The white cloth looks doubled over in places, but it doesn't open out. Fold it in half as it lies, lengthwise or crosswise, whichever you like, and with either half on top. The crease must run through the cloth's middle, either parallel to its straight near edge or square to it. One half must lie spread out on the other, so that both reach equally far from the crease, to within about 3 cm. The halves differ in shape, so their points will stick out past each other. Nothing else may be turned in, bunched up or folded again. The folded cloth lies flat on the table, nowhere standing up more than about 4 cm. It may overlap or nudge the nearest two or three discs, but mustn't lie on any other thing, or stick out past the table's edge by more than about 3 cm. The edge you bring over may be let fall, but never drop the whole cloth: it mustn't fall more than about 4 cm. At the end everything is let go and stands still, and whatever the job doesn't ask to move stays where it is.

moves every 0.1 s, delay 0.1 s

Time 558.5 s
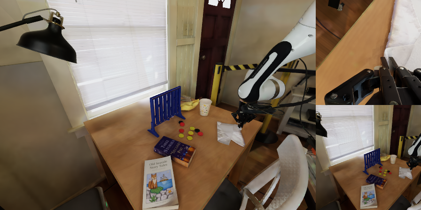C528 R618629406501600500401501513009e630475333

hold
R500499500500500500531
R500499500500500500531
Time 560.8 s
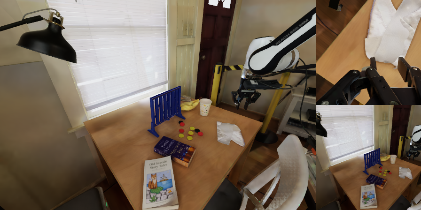C528 R610595403500600501401500512040e645463310

R502496495
R501498498
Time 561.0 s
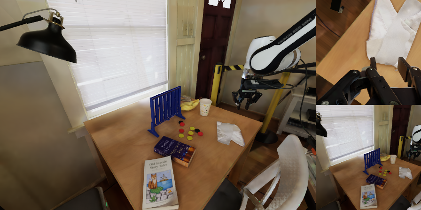C528 R610595402500600500401500513040e646463309

hold
hold
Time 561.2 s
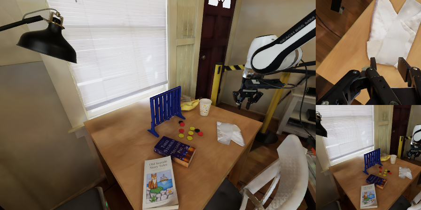C528 R611594401500600500401500513040e646463309

R499502501
R499502502
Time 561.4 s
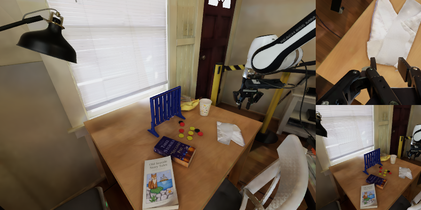C528 R611594401500600500401500513040e646463309

R499501502
R500501502
R500501502
R500501502
R500501502
R500501502
R500501502
R500501502
R500501502
R500501502
R500501502
R500501502
R499500502
R499500502
R499500502
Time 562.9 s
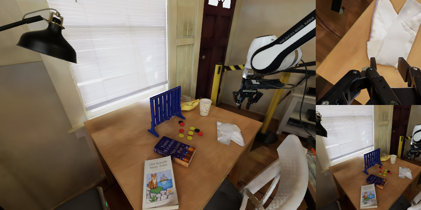C528 R611594401500600500401501513040e646463309

done
